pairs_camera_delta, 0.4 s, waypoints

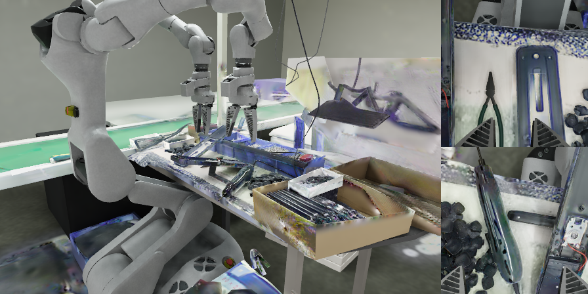R 72 -39 1106, -1 96 29, -75 -20 63, 99. L -77 -70 1292, -1 96 29, -71 -21 67, 39. Camera 459, 1 -96 -29

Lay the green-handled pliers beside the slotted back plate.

R: position x=-37 y=+3 z=-26 rotation rx=+0.0 ry=+0.5 rz=+0.2 grip=+1 | L: position x=+0 y=+0 z=+0 rotation rx=+0.1 ry=-0.6 rz=+0.0 grip=+3
